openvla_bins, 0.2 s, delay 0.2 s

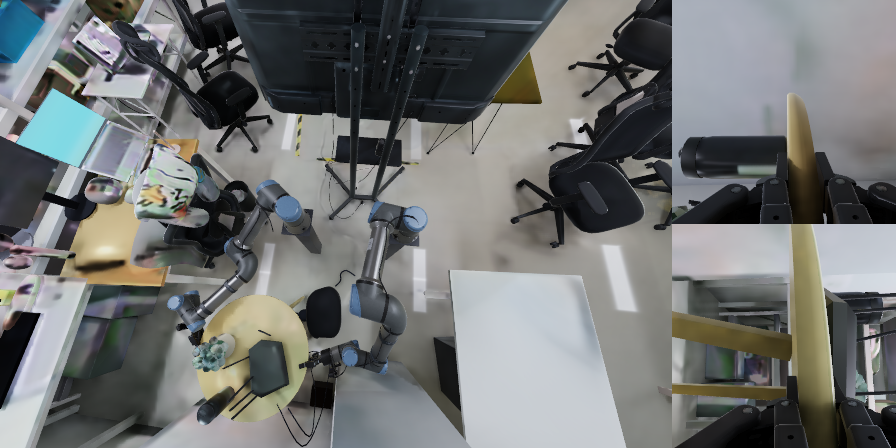R -183 750 1176, -95 30 -4, -5 -30 -95, 21. L -747 691 1223, 34 90 -28, 5 28 96, 20. Camera 2058, -5 -29 -96

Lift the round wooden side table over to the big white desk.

128 129 130 128 128 128 32 128 129 130 128 128 128 21
